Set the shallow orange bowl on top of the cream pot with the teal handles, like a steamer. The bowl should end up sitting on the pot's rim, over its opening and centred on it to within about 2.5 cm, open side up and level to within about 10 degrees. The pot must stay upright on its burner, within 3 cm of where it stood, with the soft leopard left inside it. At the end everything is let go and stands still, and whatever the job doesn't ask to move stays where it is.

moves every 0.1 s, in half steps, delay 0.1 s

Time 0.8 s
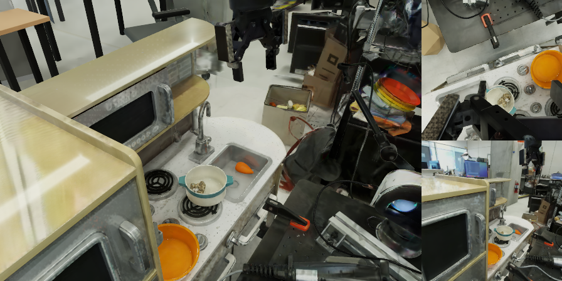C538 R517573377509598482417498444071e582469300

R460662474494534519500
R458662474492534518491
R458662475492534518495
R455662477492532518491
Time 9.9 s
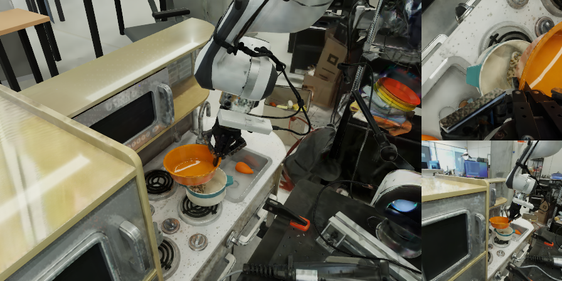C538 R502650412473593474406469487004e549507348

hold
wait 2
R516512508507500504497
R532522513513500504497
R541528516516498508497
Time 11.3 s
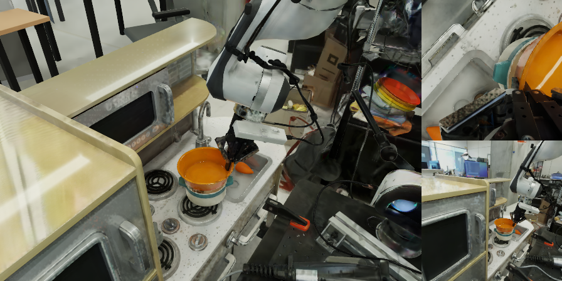C538 R511656414472594483406469484004e552507350

R496528511504500506497
R496530511504502506497
R496526511504502506497
R496522513504502508497
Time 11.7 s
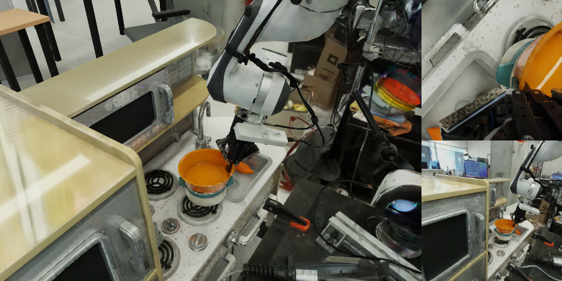C538 R511657414472595484406469483004e552508350

R496520513504500508497
R495518515504500508497
R495516515504500506497
R496516513
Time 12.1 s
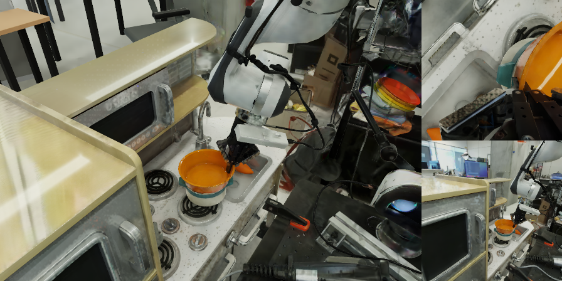C538 R511658414471594484407468483004e552508351

R494512511
R493508508
R494502506
R496500505
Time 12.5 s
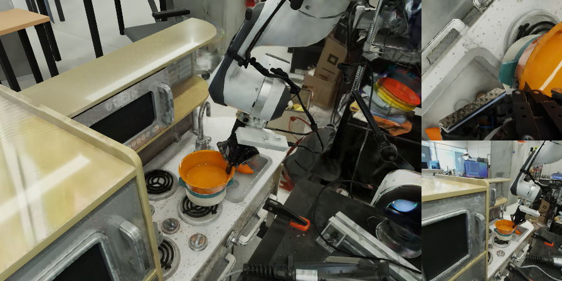C538 R511660415469594485407467483004e553510352

hold
hold
hold
R503498497
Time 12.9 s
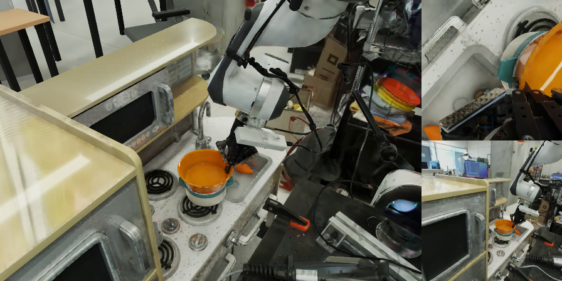C538 R510660416469594486407467483004e553510353

R503498497
R503498497
R503498497
R503498497
R503498497
R503498497498500499529
R503498497498500499529
R501498496498500499526
R501498496498500499517
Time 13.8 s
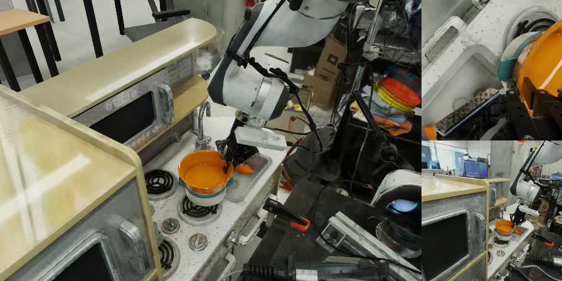C538 R510660416469594486407467483023e553510353

R501498496498500499509
R501498496
R501498496
hold
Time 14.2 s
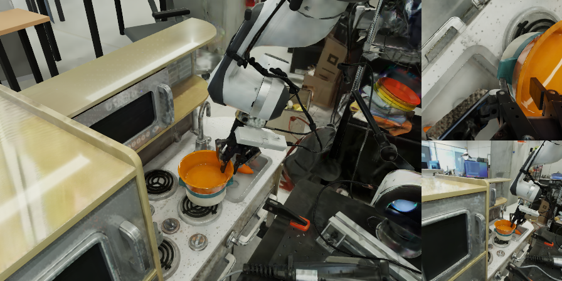C538 R510660416469594485407467483032e553510353

hold
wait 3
R508476503
R515454507
R515416505500500500517
